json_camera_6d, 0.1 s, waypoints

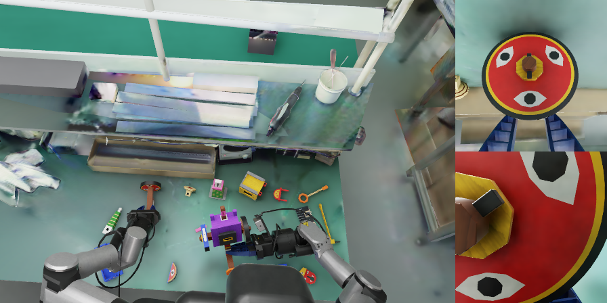R 6 352 1109, -99 11 -11, -13 -13 98, 21. L -329 228 1297, -5 -31 95, -100 5 -4, 30. Camera 1356, 2 -45 -89
{"right": {"position": [0.006, 0.352, 1.109], "rotation": [-0.091, -0.986, -0.141, -0.125, -0.129, 0.984], "gripper": 0.021}, "left": {"position": [-0.329, 0.228, 1.297], "rotation": [0.038, 0.949, 0.313, -0.998, 0.052, -0.038], "gripper": 0.030}}

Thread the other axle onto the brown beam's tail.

{"right": {"position": [0.007, 0.351, 1.109], "rotation": [-0.089, -0.985, -0.145, -0.126, -0.133, 0.983], "gripper": 0.006}, "left": {"position": [-0.331, 0.227, 1.304], "rotation": [0.032, 0.949, 0.312, -0.998, 0.047, -0.038], "gripper": 0.048}}
